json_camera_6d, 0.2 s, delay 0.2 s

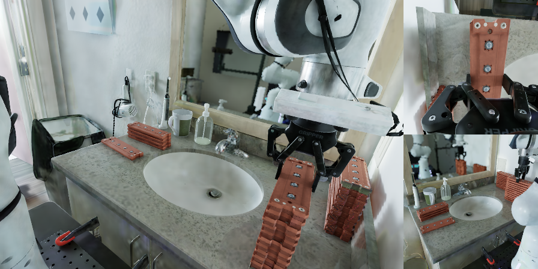R 183 89 414, -10 92 38, -87 -27 42, 61. Camera 401, 11 -92 -38
{"arm": {"position": [0.183, 0.089, 0.414], "rotation": [-0.489, 0.284, -0.825, -0.867, -0.266, 0.422], "gripper": 0.061}}

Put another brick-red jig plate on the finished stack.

{"arm": {"position": [0.179, 0.087, 0.414], "rotation": [-0.490, 0.285, -0.824, -0.866, -0.269, 0.421], "gripper": 0.074}}
